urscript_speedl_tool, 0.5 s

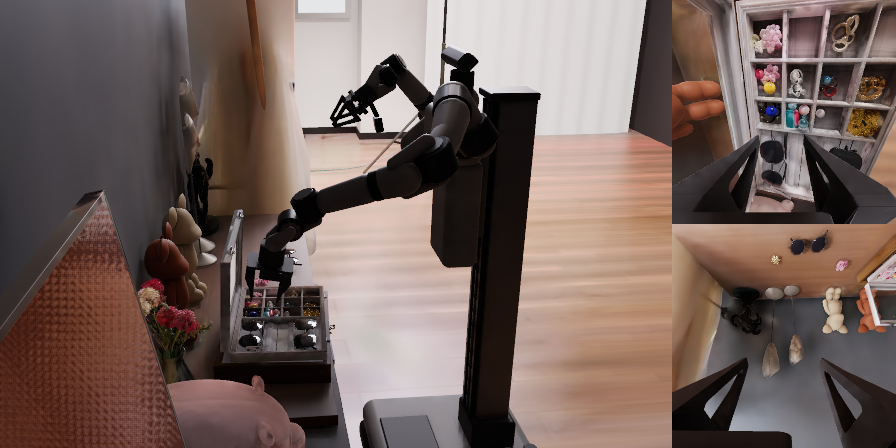R -2 439 2063, -78 62 -8, 8 -2 -100, 89. L -162 724 1506, -19 98 10, 98 18 6, 55. Camera 838, 0 34 94, 100 0 0

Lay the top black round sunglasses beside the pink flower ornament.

speedl(in_tool([0.000, 0.000, 0.000, 0.00, 0.00, 0.00]), a=5) # right
rq_move(2) # right
speedl(in_tool([-0.099, -0.014, -0.007, 0.03, -0.02, 0.05]), a=5) # left
rq_move(96) # left
